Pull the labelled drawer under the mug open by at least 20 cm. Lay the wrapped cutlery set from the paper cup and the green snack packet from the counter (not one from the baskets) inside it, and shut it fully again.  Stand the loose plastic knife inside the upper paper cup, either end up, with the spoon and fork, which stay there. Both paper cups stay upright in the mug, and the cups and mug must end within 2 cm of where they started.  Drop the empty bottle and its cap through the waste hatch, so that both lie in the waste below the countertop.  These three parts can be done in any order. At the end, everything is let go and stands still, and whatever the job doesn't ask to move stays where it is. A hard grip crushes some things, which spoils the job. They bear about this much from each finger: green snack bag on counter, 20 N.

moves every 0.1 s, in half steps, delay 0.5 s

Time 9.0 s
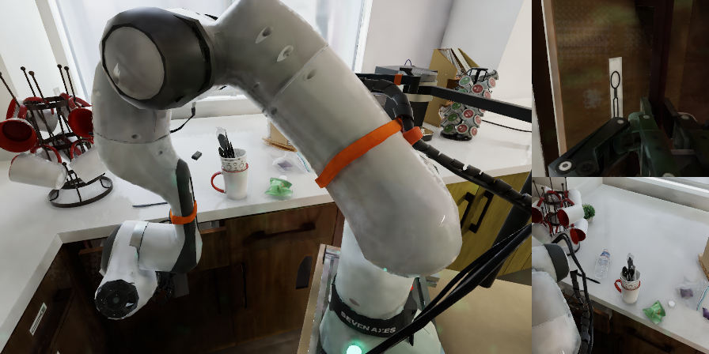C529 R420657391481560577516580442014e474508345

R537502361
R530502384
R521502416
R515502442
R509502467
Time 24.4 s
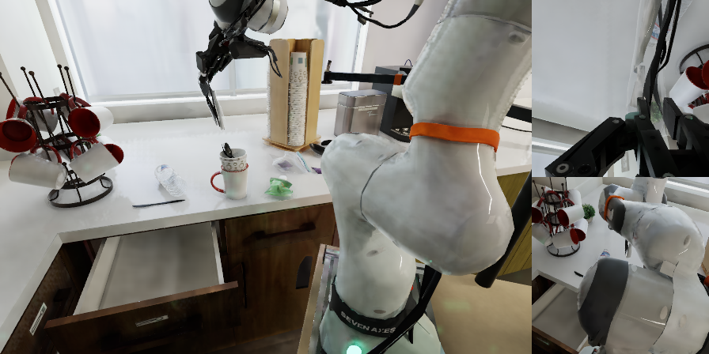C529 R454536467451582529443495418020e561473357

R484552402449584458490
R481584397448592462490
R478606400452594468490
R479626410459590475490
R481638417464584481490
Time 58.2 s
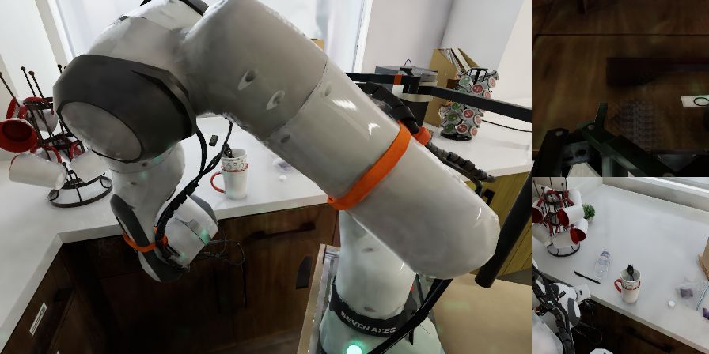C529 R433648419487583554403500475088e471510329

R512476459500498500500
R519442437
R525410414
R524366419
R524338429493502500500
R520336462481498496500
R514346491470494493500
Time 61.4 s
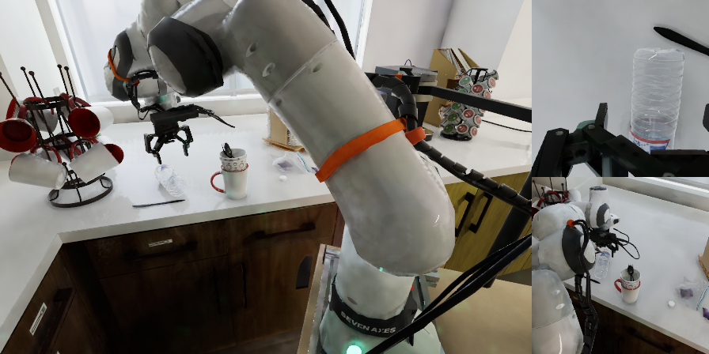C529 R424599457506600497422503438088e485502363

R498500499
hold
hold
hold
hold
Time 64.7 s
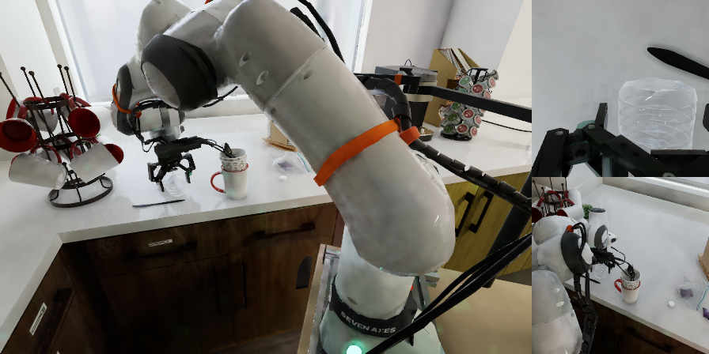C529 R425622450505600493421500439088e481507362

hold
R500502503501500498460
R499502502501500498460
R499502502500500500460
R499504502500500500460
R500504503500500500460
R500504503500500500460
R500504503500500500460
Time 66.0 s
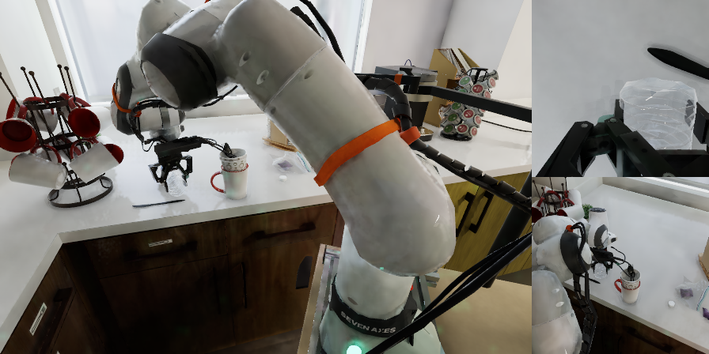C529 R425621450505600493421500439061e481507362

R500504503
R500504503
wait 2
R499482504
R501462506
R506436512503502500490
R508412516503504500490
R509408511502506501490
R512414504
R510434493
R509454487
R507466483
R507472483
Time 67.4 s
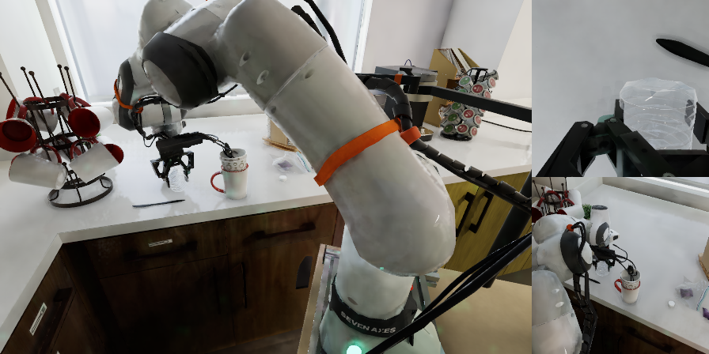C529 R426617453504600495420501440061e482506362

R507472483
R503474485
R501478486
R500488490
R500498493
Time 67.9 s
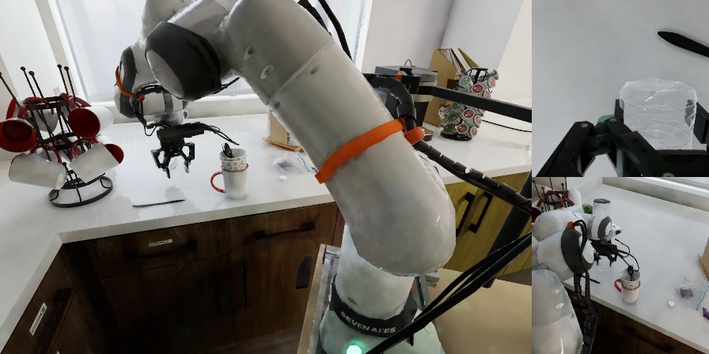C529 R427611455503600496419500441061e484503362

R504506495
R502508497
R501506498
hold
R496500502
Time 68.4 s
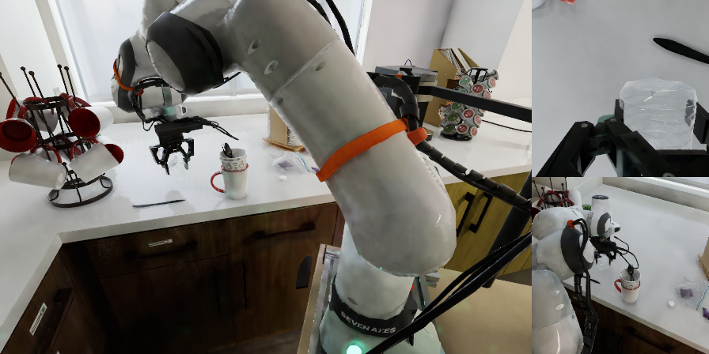C529 R427607454504600495419501441061e485501361

R496500505
R496500505
R496500505
R498500503
hold
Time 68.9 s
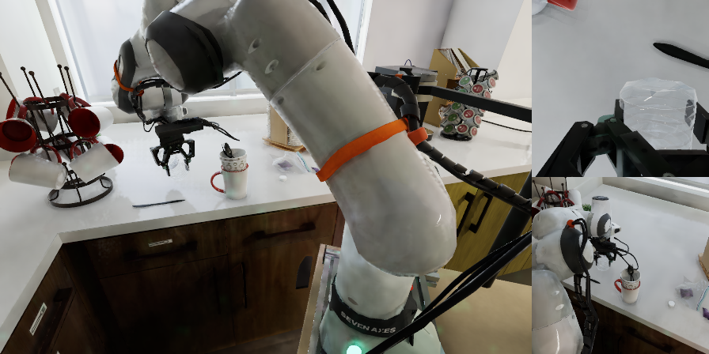C529 R427608453505600494419501442061e485501361

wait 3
R514494515503504502490
R528490530504508505490
R558478557509516511490
R584468578511524515490
R610458594515532521490
R622454601517536525490
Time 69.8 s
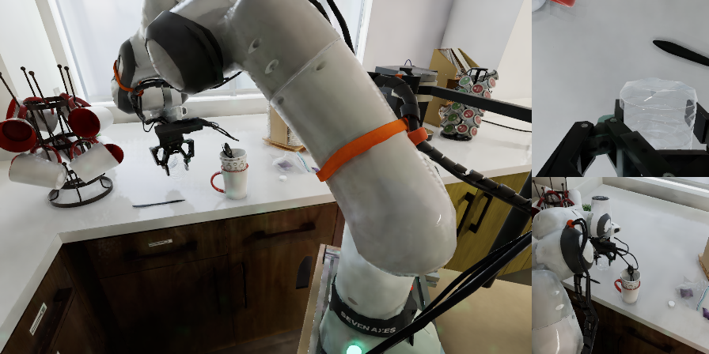C529 R427608453504600495419501442061e486500362

R632456598518540526490
R635460593521540525490
R639466584527544524490
R642472576531546522490
R652482563535548520490
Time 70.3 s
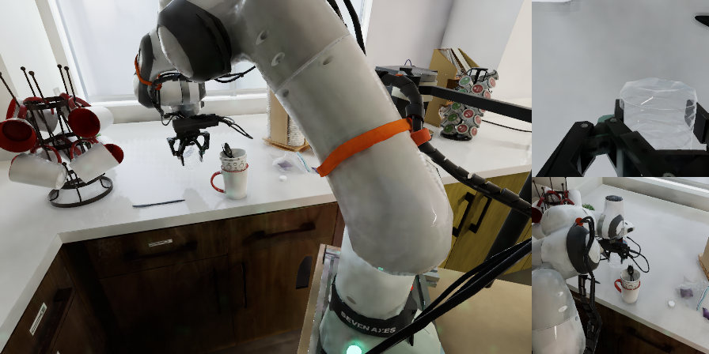C529 R439603467498600504412500452061e490497363

R658490551537552517490
R666498544539554511490
R671500537537554507490
R673502537538554503490
R674504540536552501490
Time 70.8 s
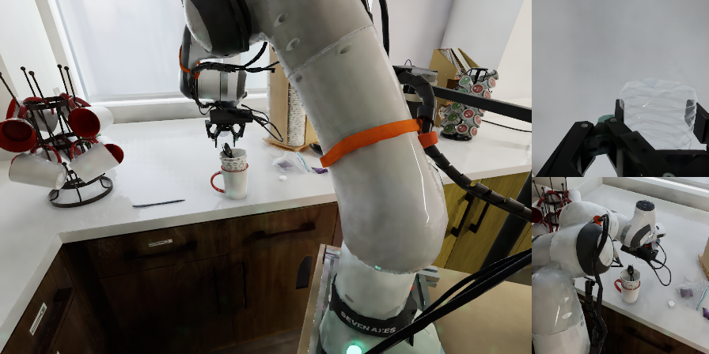C529 R468596489488596527402492482061e499489365

R676506544534550497490
R676510546534550495490
R678514550531546491490
R679520553529544487490
R679524556527538487490
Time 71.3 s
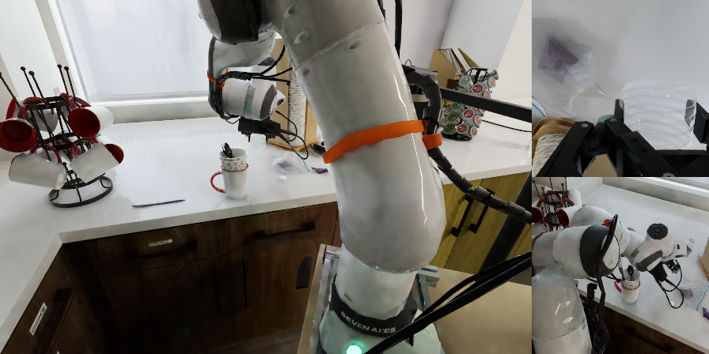C529 R500597497498585553402489513061e504487367

R680524562524534488490
R680522569523530489490
R681520574521528491490
R680522576520524492490
R677524576520522492490
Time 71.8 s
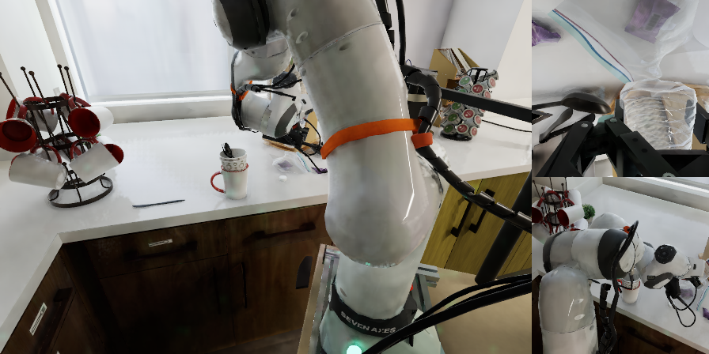C529 R529597503516574565408487537061e508490374

R677528576519520494490e570582581
R677530576519520494490e568590577
R677532576519518494490
R678530578519518494490
R676530578519516494490
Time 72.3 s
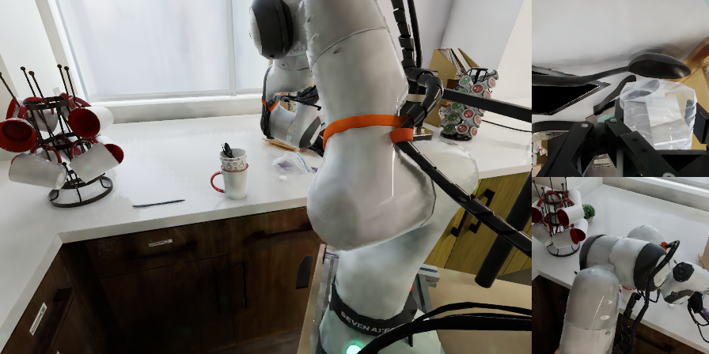C529 R565600512534563570416486553061e523498389

R674530580519514494490
R656530574516510495490
R640528569514508495490
R610528560511506495490
R587526553510504497490
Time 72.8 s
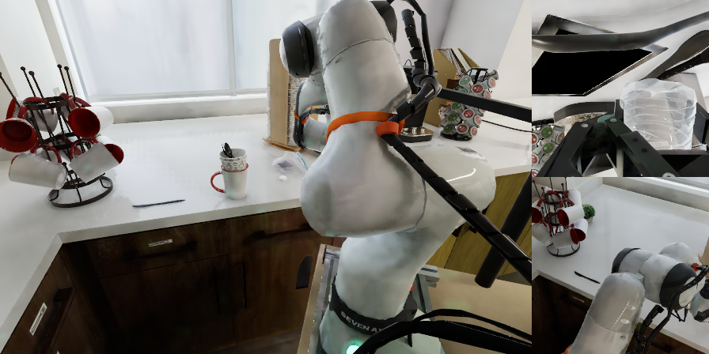C529 R593602521542556572422482560061e536507398

R556526546507502497490
R537524537e513562517
R524522528
R519520521
R517520515
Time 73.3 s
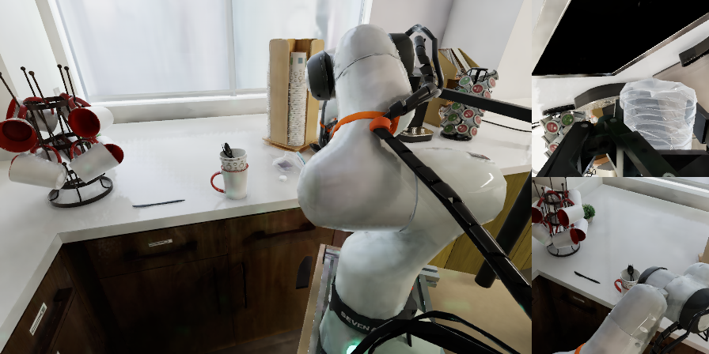C529 R621603529549548573427477564061e550520405

R514518515
R512518514
R513518512495500496490
R512516511
R509510509
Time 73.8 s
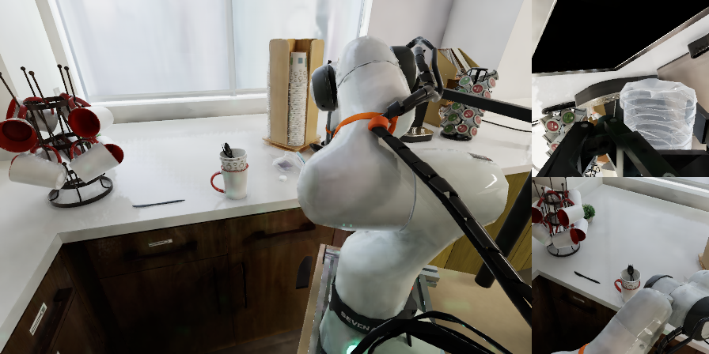C529 R624604532549546574427475563061e552526406

R504506505
hold
hold
R502496497
R502496497
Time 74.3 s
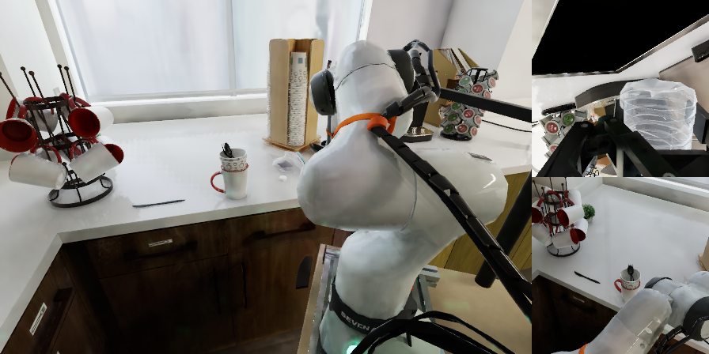C529 R625606534549547574426477564061e552528407

R501498496
R501498496
R498498496
R498498496
R498498496
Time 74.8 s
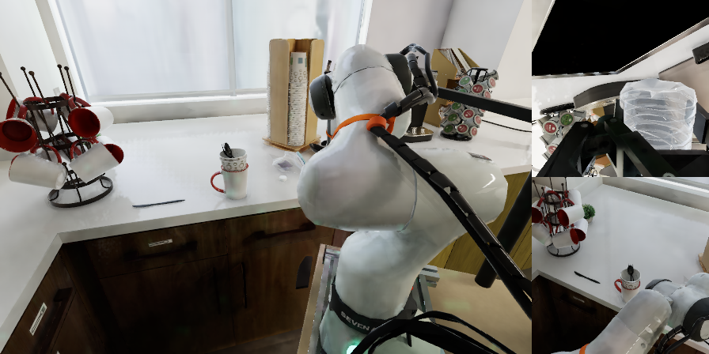C529 R625607535549546574426477563061e552530407

R498498496
R500498497
R500498497
R500500497
R500500497
R501500496
R499500494
R499500494498500499527
R498500496498500499527
R500500497500500500527
R498500499500500500520
R498502499500500500511
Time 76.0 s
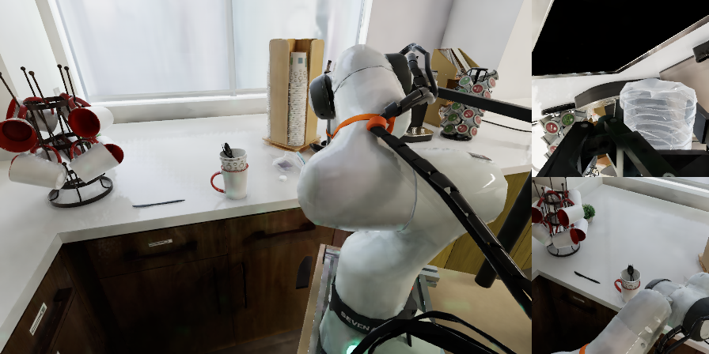C529 R625606534549546574427477564061e552529407

hold
hold
hold
hold
hold
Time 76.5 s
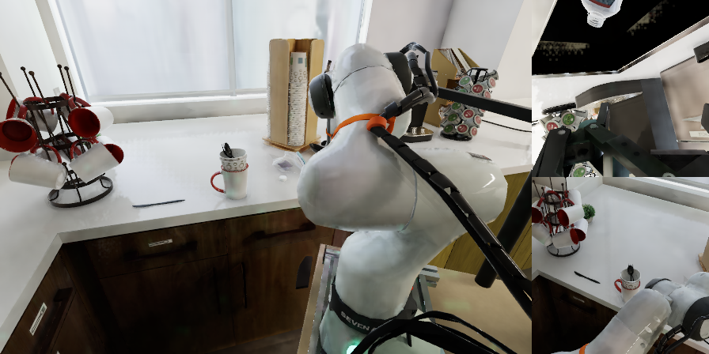C529 R625606534550547573427477564088e552529407

hold
hold
hold
hold
hold
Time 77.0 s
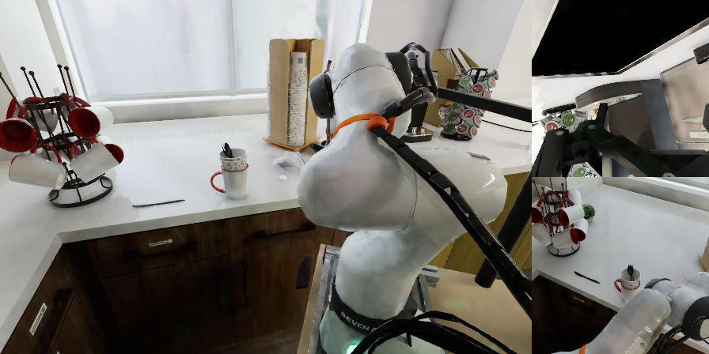C529 R625607534549547573427477564088e551528407

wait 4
R482500497500496500500
R463500493497492500500
R421500487492484501500
R385500478489476502500
R349496470483470503500
R326496460480466503500
R315494452478462504500
R310492446476460502500
R313492441476460500500
R317492439476460500500
R318494437473458500500
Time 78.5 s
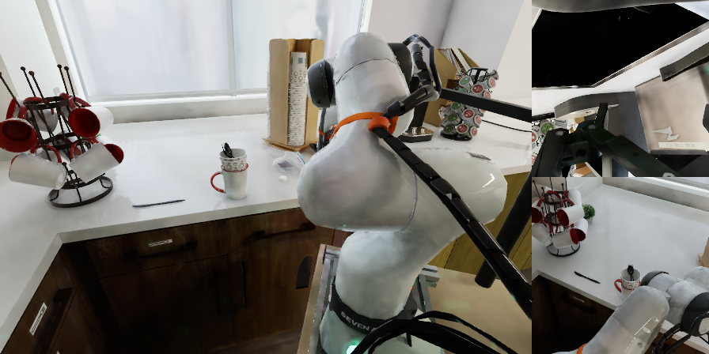C529 R606608533539551576419480555088e548520405

R320494438473458500500
R325490438471456499500
R327486439472456497500
R330482438471452496500
R331480437472450494500
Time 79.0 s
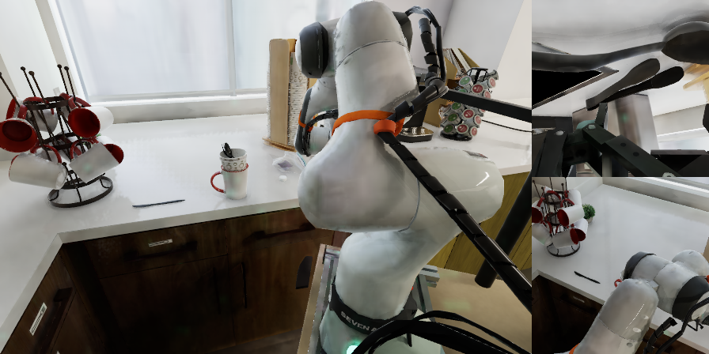C529 R573607527522560577409485538088e543507399

R335476435471448492500
R341474434471446492500
R347470431473444490500
R352468432474442488500
R357466428475438487500
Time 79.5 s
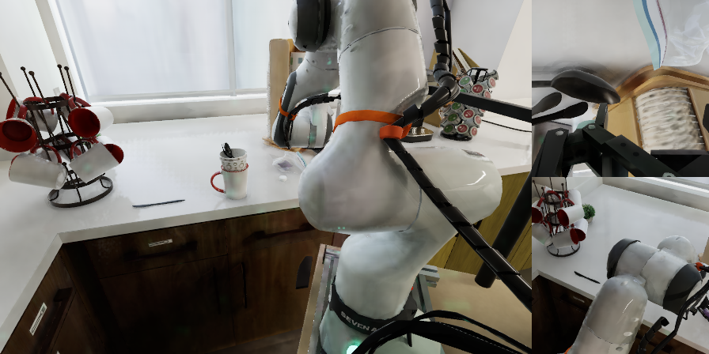C529 R533605518498572569401489509088e539495390

R357466428475436484500
R360464428476434482500
R360460431479432482500
R365462427481430481500
R370466423482426480500
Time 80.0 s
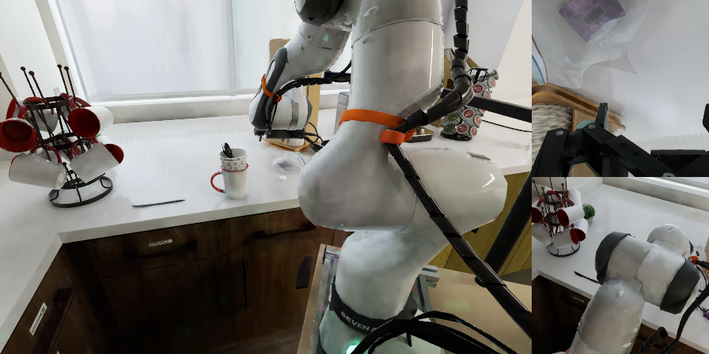C529 R499599505479583551404492473088e539487383

R380474413486422478500
R386480405489420477500
R396490395494416478500
R402498387496414478500
R413508378500414480500
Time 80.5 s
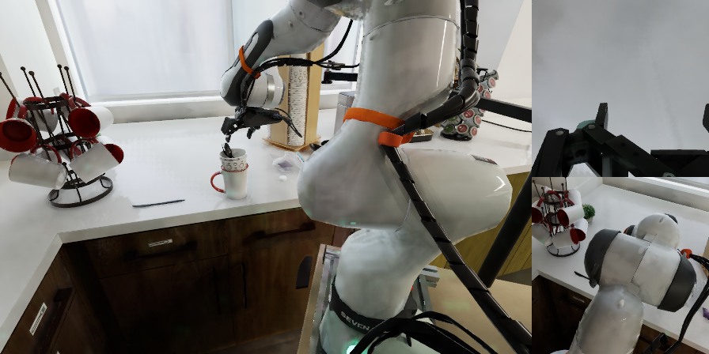C529 R468593487470592526425494434088e538483378

R421516374502414480500
R433530382506420482500
R441542388507424483500
R457556417507442487500
R468566442505456489500
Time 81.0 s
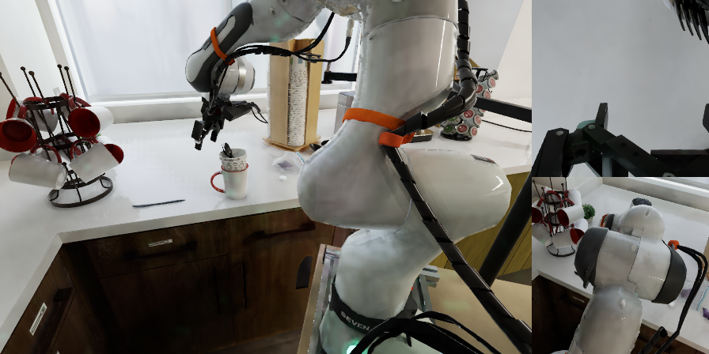C529 R445591462473596504472496404088e534482377

R483564475505474494500
R492558501502486497500
R498540520503496500500
R502526528
R499514532
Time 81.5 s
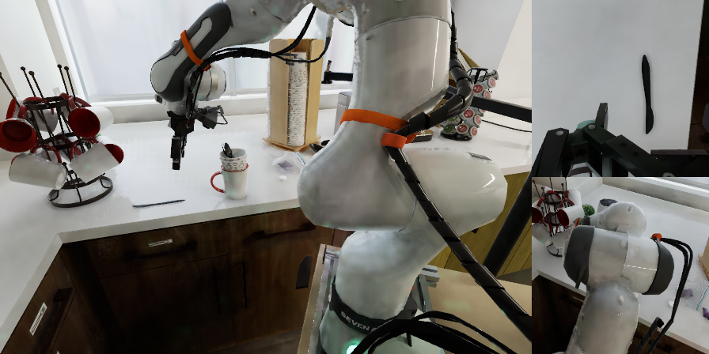C529 R431597438482598496518499402088e529483376

R499508532507502500500
R498506530507502500500
R499506529506502499500
R498506523
R496504519
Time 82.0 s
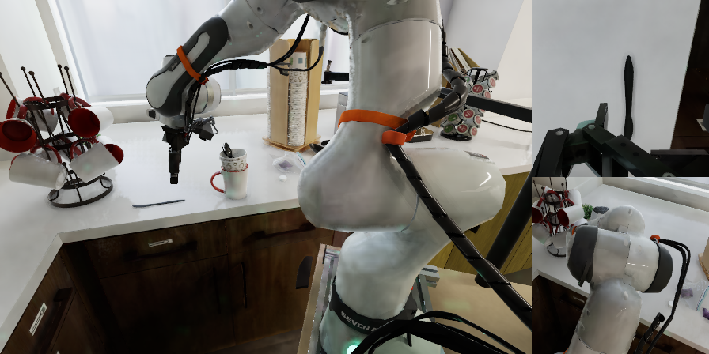C529 R430604435484598493525497403088e527485378

R495502511
R494500505
hold
hold
hold
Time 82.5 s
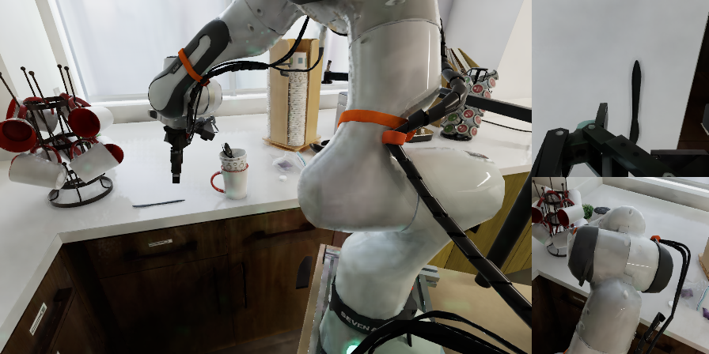C529 R431604438484599496526500403088e527485379

R504498498
R504500498
R504500498
R504500498
R504500498
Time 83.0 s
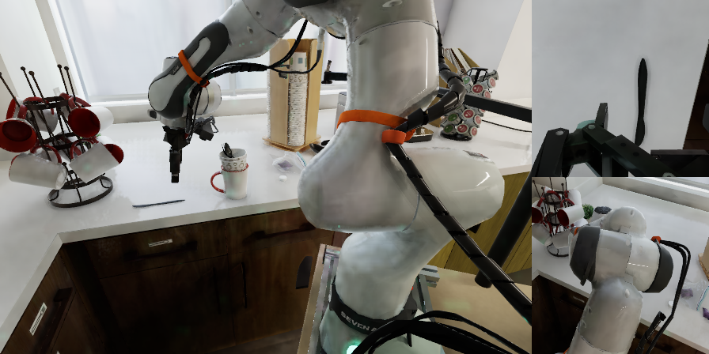C529 R429605439483599496524500403088e527486380

R504500498
R504500498
R504500498
R504500498
R504500498
R504498498
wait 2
R500522500502498501460
R498544499502496501460
R492568497500496503460
R485580497499494504460
R481568496498496506467
R480560498500498507476
R479548502501498506486
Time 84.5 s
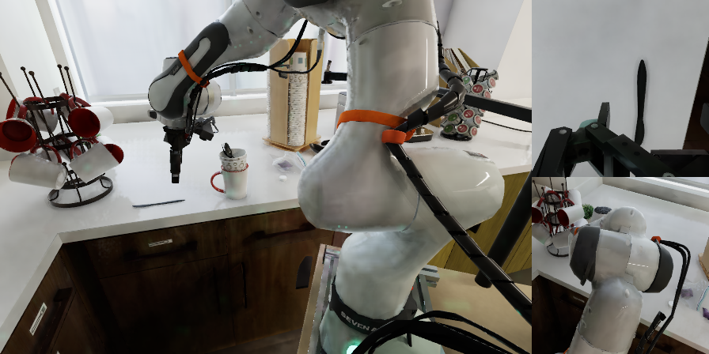C529 R431606438485599496525500403074e526487381

R479534505503498507495
R479530505
R476526505
R479522505
R479520505
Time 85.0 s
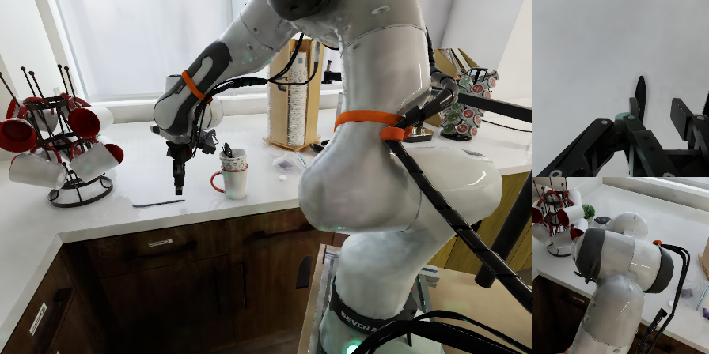C529 R431617437485599494527499404033e525491384

R478520506
R480518508
R480518508
R480516508
R480516508
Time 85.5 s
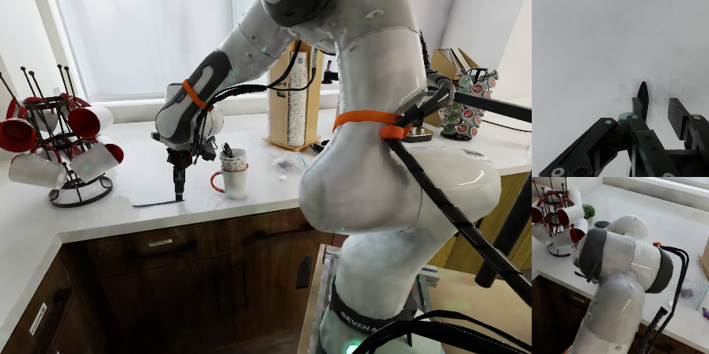C529 R430621437485599495529499404031e524493386

R479514509
R479514509
R479514509
R480514508
R480512508
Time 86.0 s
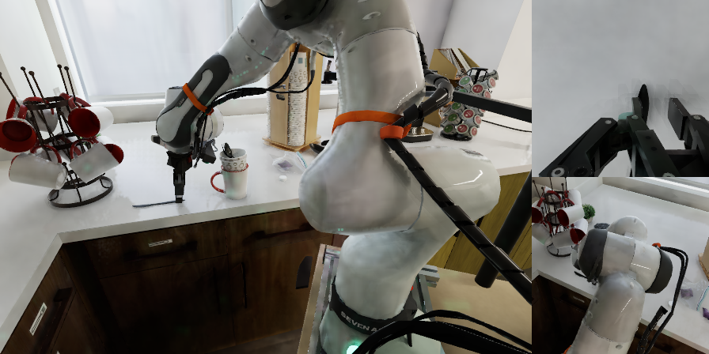C529 R430623436485599495529499404031e523494387

R481510509
R481508509
R481508509
R481508509
R484508505
